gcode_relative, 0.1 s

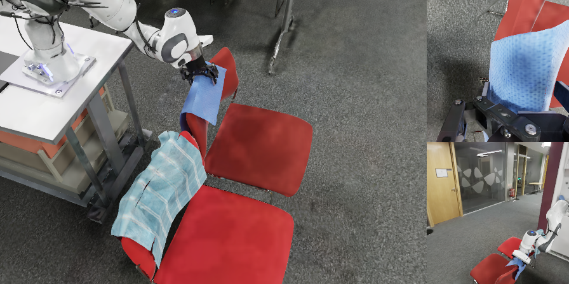R 554 156 736, 24 11 -96, 95 16 25, 88. Camera 938 -782 1705, -21 56 -80, 94 35 0

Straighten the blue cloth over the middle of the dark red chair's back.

G4 P0
